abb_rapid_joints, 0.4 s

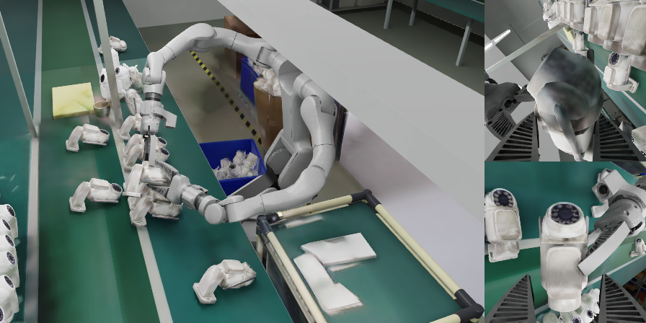R joints 28 -28 -120 -72 -10 42 19, 384 71 306, 27 60 -75, -13 79 59, 104. L joints 61 52 27 -80 79 -39 37, 372 103 278, 51 -86 3, 44 23 -87, 86. Base. Camera 532 1497 1268, -29 -77 -56, -94 35 0
T_ROB_R: MoveAbsJ [28.0,-28.4,-119.8,-72.2,-9.9,41.5,19.3], vmax, fine, tool0;
T_ROB_R: g_MoveTo 104.1;
T_ROB_L: MoveAbsJ [60.6,52.3,27.5,-80.0,78.7,-39.0,37.4], vmax, fine, tool0;
T_ROB_L: g_MoveTo 86.2;
Set_base [0.0,0.0,0.0];

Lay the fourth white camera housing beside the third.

T_ROB_R: MoveAbsJ [25.3,-25.0,-119.6,-69.0,-10.7,40.7,18.3], vmax, fine, tool0;
T_ROB_R: g_MoveTo 104.4;
T_ROB_L: g_MoveTo 45.5;
